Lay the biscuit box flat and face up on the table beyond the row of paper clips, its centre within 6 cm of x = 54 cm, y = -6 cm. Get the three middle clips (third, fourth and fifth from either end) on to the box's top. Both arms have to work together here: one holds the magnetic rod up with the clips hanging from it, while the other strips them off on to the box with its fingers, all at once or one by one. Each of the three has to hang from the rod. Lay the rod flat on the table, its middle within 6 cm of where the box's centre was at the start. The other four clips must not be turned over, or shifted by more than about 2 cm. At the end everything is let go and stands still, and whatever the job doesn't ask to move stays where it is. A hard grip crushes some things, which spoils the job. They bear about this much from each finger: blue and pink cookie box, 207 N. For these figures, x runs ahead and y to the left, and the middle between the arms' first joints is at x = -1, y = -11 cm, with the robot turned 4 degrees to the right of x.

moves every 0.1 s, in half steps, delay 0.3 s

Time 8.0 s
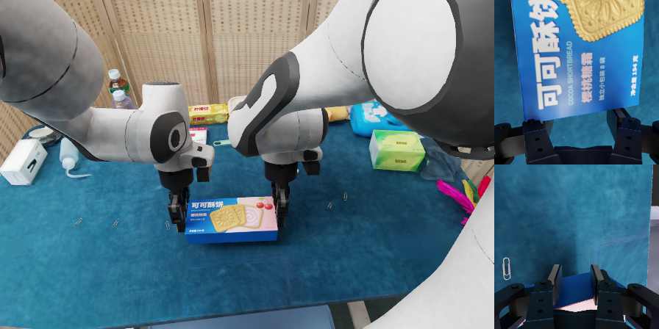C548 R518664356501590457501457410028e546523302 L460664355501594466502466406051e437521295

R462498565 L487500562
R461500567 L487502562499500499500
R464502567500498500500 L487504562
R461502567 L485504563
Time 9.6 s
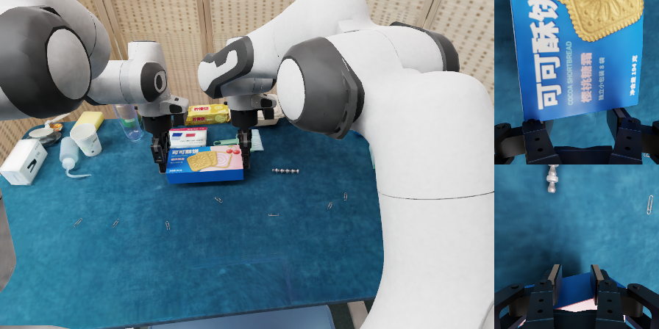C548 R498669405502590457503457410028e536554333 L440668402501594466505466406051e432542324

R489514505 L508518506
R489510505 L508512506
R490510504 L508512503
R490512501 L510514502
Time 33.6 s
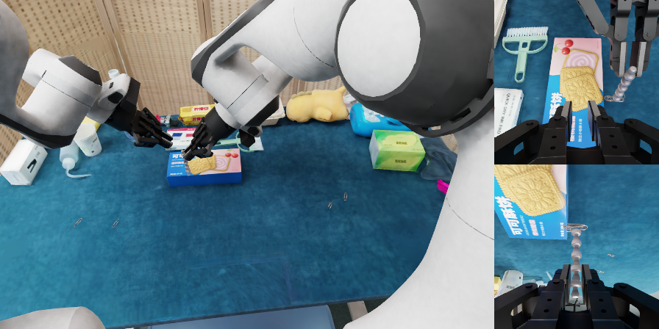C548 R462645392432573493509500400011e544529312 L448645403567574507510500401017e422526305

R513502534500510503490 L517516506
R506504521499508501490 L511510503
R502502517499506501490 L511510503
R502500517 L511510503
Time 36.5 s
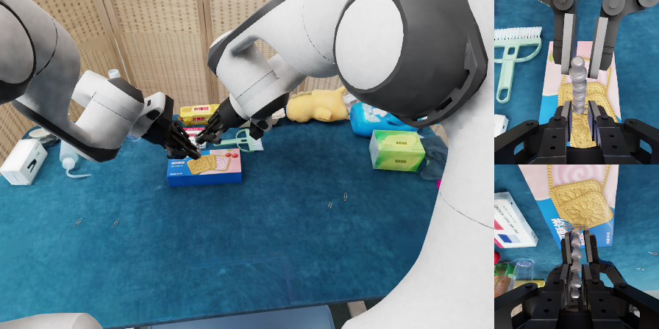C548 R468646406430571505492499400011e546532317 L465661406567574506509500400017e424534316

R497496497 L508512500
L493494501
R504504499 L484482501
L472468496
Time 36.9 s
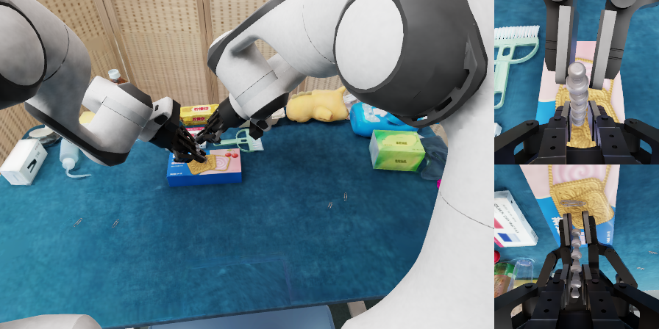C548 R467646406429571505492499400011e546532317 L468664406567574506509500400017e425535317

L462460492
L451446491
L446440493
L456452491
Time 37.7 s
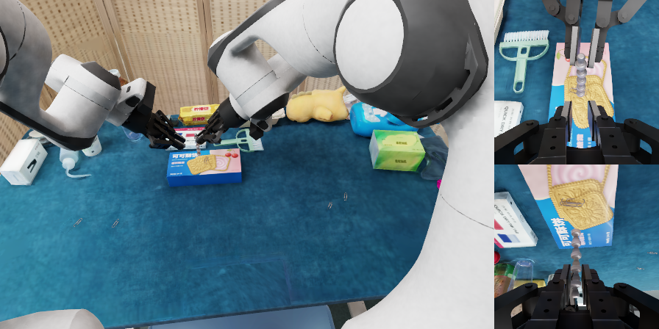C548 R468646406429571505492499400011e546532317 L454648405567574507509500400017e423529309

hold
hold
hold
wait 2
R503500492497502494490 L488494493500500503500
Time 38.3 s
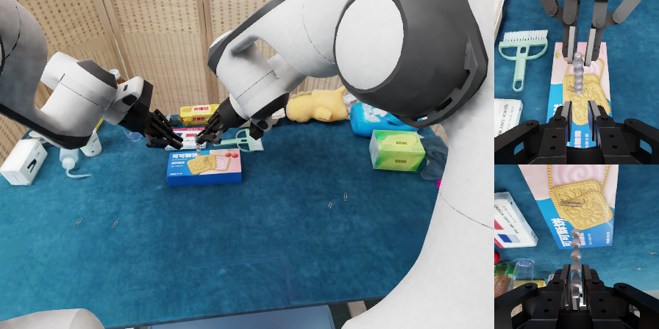C548 R468646406430571505492499400011e546532317 L453648405567574506509500400017e423528308

R506500480496502490490 L476488484500500506500
R511498465495502483490 L459478467500500511500
R514498457492502480490 L449474457498500513500
R517500457491502478490 L445474456498500513500
R516502458491502478490 L446476457498500513500
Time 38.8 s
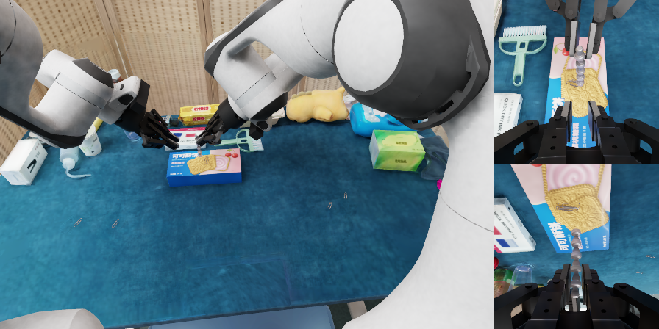C548 R469646403434575504491498400011e545530314 L449646402564577506509500400017e423526304

R517504457491504476490 L448476459498500513500
R517504454491504476490 L448474456500500514500
R512500469495502483490 L466482469500500508500
R514502471495502486490 L466484469498500510500
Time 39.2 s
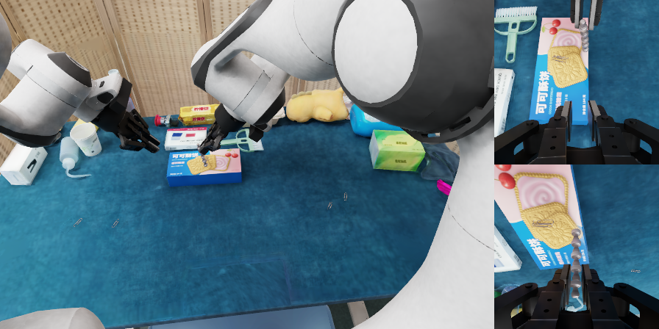C548 R472647395447585500488493401011e543526308 L438641394556583505509500400017e424521296

R518506467494504481490 L459484467497500511500
R517506451491504476490 L441474457500500514500
R510500466495502483490 L460480466500500508500
R514502471493502484490 L467484468500500508500
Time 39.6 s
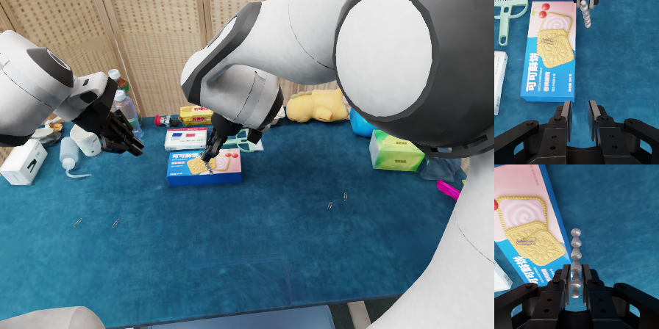C548 R474647389456590498486491401011e541524303 L431638389550586504509500400017e425519289

R521508467494504481490 L460486469498500513500
R519508453492504477490 L442474458498500515500
R507500466496502484490 L461478468500500508500
R515504469495502483490 L466484469500500508500
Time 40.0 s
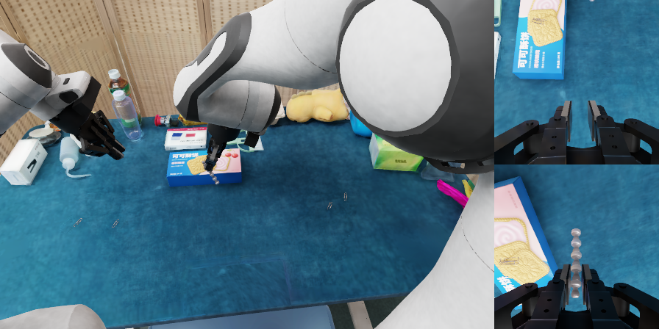C548 R477649381470595493482487402011e541522299 L420633381542591504509500400017e426516280

R519508468492504480490 L457486466500502511500
R517510454492504477490 L442474456498500515500
R508502468496502484490 L464478468500500508500
R517506468496502481490 L467484471498500510500
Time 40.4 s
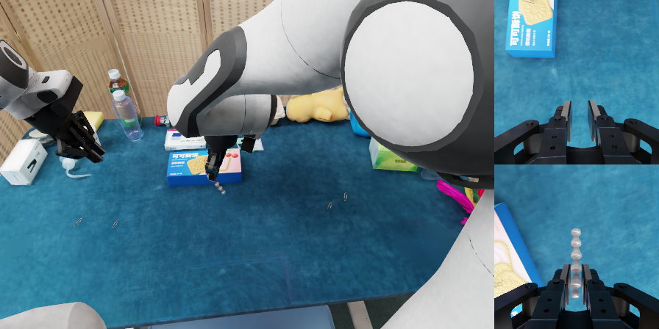C548 R480650374483598490479486403011e540521296 L411629374535594503509500400017e427515273

R521510461494504479490 L459486467500500511500
R519512453494504476490 L443476460500500514500
R517512445494504470490 L459476465498500510500
R528516439493506466490 L473488474498500507500
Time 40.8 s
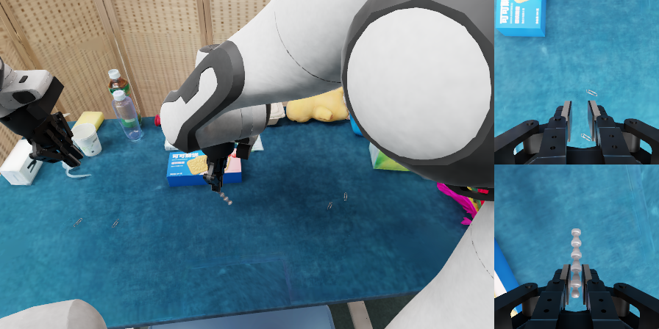C548 R483651366497599486475486404011e539521294 L402625368527596502509500400017e429514266

R517512460495504477490 L486498488
R513516461496504479490 L495500494
R523520451494506470490
R514516457494502476490
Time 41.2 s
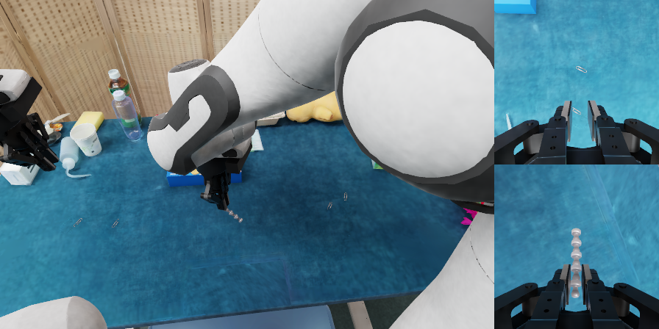C548 R486654355515597482469487406011e537521293 L395621362522598502510500400017e430514262

R507514461496502479490
R523516457495506472490
R518518458494502476490
R504522458496502479490
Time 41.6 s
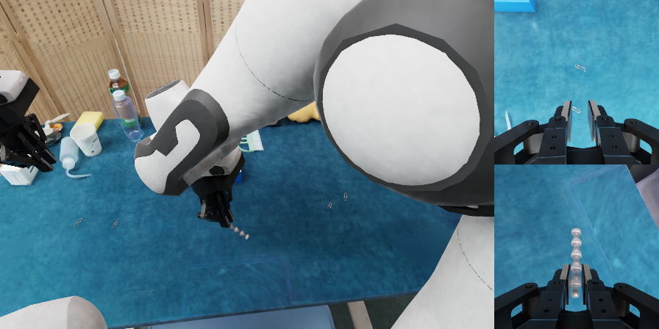C548 R488657347529593478465489407011e534522294 L395621362522598502509500400017e430514261

R520518454495506472490
R521518458497502476490
R507524458498502477490
R517520457497504473490
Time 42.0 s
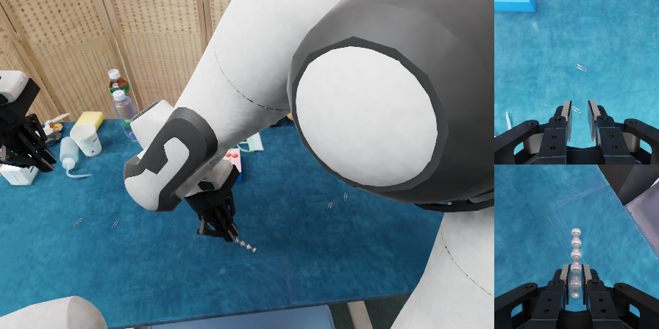C548 R494661337548584473460493409011e529524297 L395621362522598502509500400017e431514261

R517518462495502477490
R502530476499500487490
R509526483500502489490
R511524482498502489490
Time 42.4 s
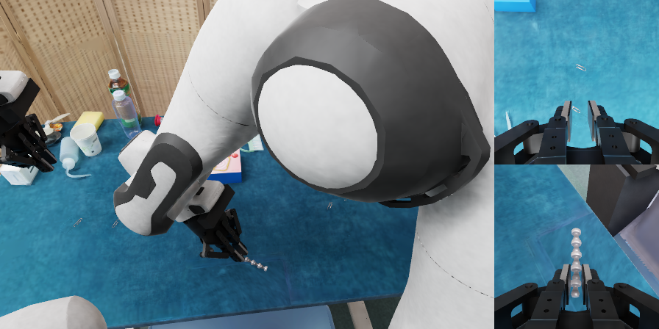C548 R496666327561574471459498409011e524528300 L395621362522598502509500400017e431514261

R500528492
R497520503
R501520501
R503522497
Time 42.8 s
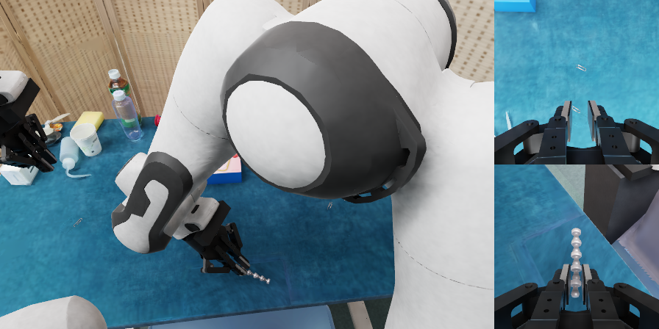C548 R497671325565570470458500409011e520532303 L395621362522598502509500400017e431514261

R501518499
R500510500
R500510500
R500512500
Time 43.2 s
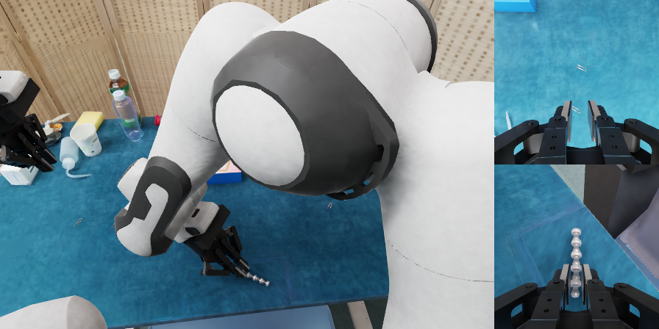C548 R497675325564570470458500409011e518534305 L395621362522598502509500400017e431514261

R500516500
R500510500
hold
hold
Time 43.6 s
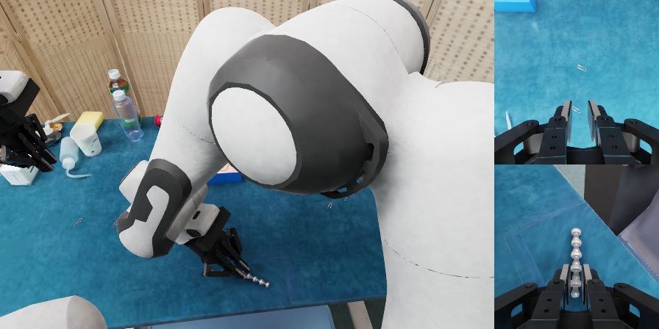C548 R497677325564570470458500409011e517535306 L395621362522598502509500400017e431514261

hold
hold
R501500499500500500534
R501500499500500500534
R500500500500500500532
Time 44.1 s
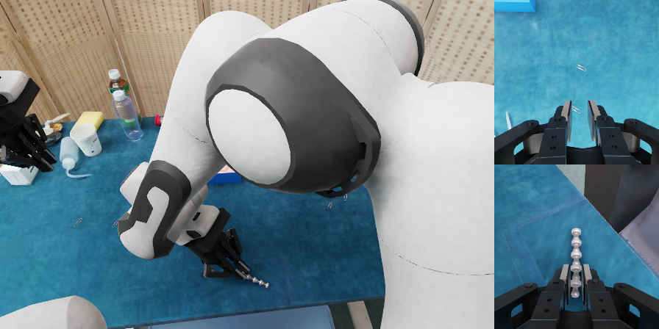C548 R497677325564570470458500409011e517536306 L395621362522598502509500400017e431514261

R500500500500500500523
R500488500500500500514
R500476500500500500505
R503450500
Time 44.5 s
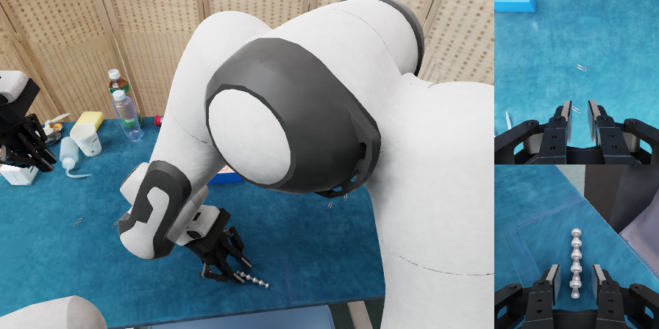C548 R497677325564570470458500409040e517535306 L395621362522598502509500400017e431514261

R504436499
R524430511498498507500
R540436523498494513500
R565438535499494517500
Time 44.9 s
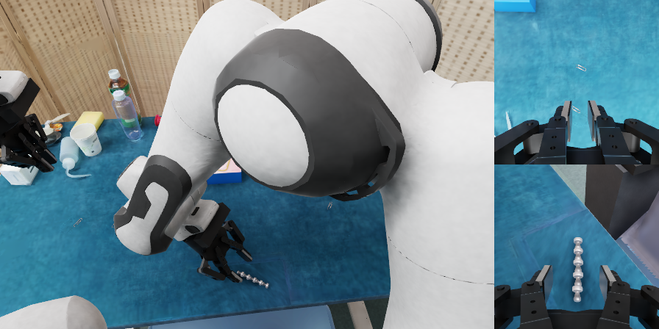C548 R498669325565570470458501409045e521531302 L395621362522598502509500400017e431514261

R572436542499492517500
R576434544499490520500
R574434544499490520500
R575434542501490518500
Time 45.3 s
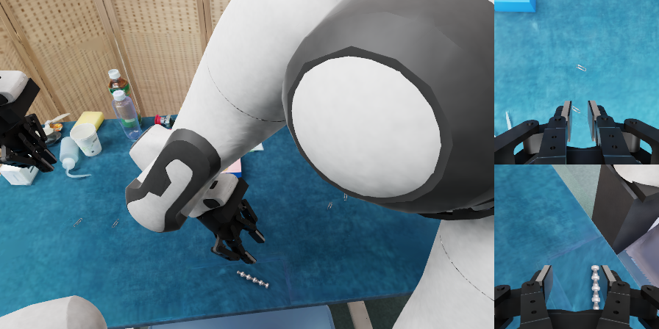C548 R509655332559576473462496407045e533522291 L395621362522598502509500400017e431514261

R572434542499490517500
R571434543499490517500
R574434544499490517500
R572436542501490516500
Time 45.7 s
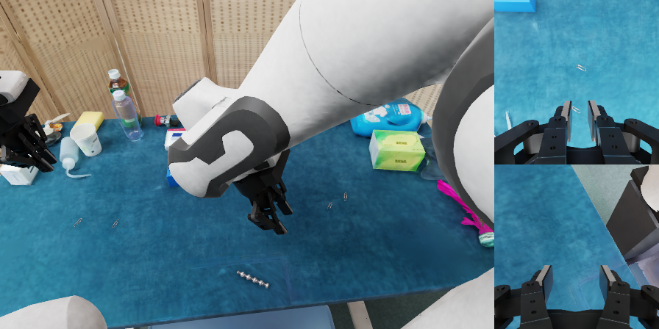C548 R522642340551583476469492405045e545516279 L395621362522598502509500400017e431514261

R568438538501490516500
R547456527501492510500
R531472518501494507500
R508492506
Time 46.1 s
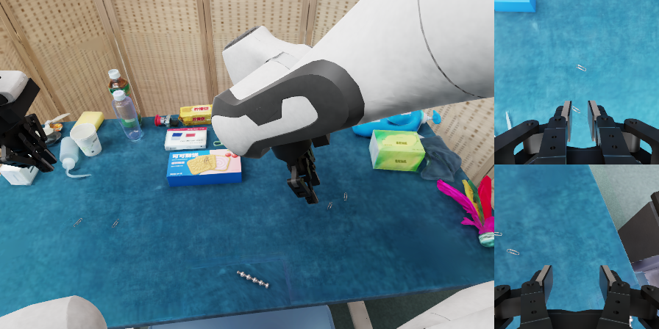C548 R538627350541589481478489403045e555514267 L395621362522598502509500400017e431514261

hold
hold
hold
hold
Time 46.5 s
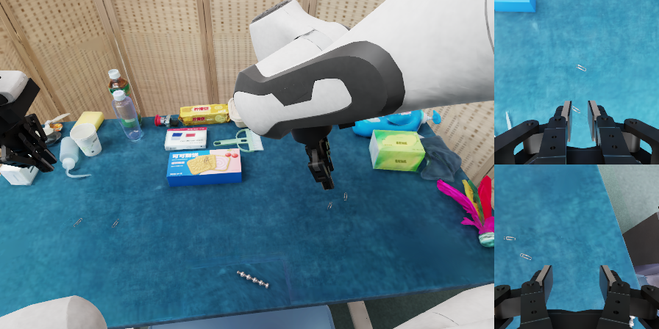C548 R542624352538591482481489403045e558514263 L395621362522598502509500400017e431514261

hold
hold
hold
hold
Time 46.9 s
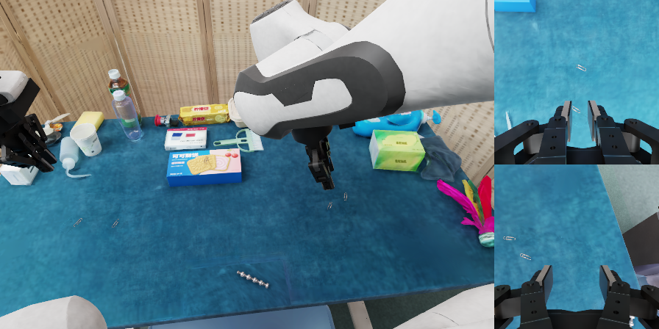C548 R542624352538591482481489402045e558514263 L395621362522598502509500400017e431514261

hold
hold
hold
hold
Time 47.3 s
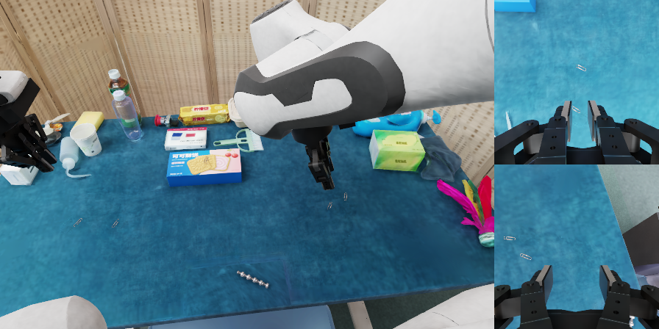C548 R542624352538591482481489402045e558514263 L395621362522598502509500400017e431514261

hold
hold
hold
hold
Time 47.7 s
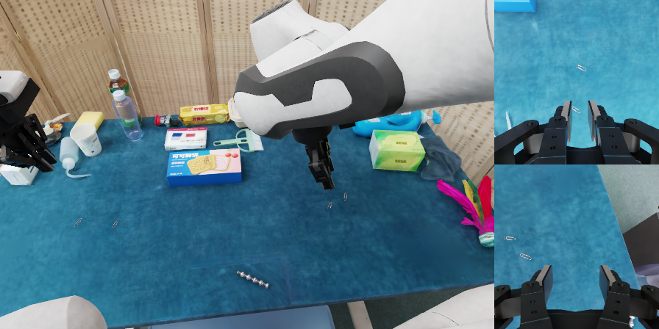C548 R542624352538591482481489402045e558514263 L395621362522598502509500400017e431514261

done
